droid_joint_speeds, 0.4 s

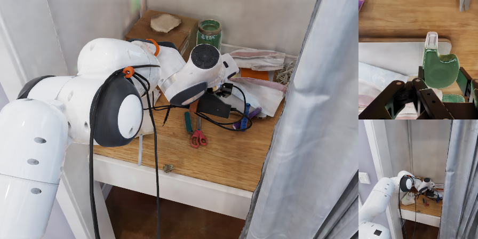R joints 20 59 -15 -75 48 161 -43, 842 112 66, 50 16 -85, -29 96 1, 48. Camera 59 -275 877, 56 37 -74, 55 -83 0

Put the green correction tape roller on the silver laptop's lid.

[-0.01, 0.23, -0.12, 0.36, -0.14, -0.23, 0.27, 0.92]
